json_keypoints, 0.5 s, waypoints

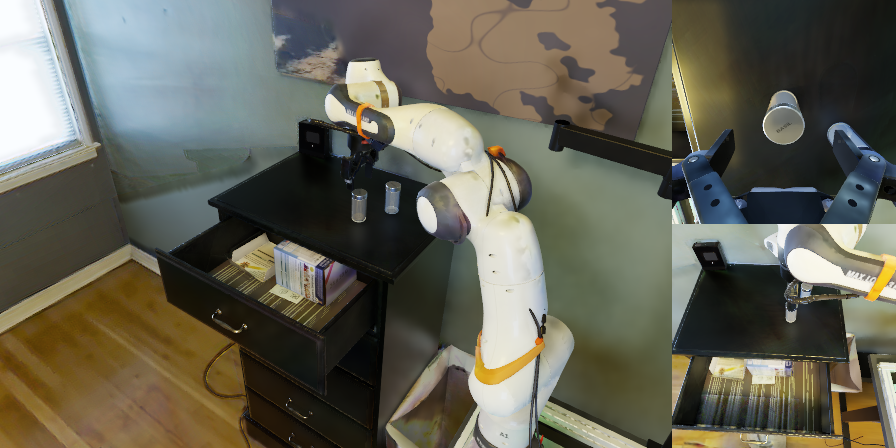R 582 -306 118, 0 0 -100, 0 -100 0, 89. Camera -101 733 791, 50 -67 -55, -81 -59 0
{"arm": {"points": [582.2, -306.2, 238.2, 582.5, -251.5, 118.4, 582.3, -360.1, 118.0]}}

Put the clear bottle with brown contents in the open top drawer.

{"arm": {"points": [581.6, -305.8, 176.4, 582.1, -251.2, 56.6, 581.7, -359.8, 56.3]}}
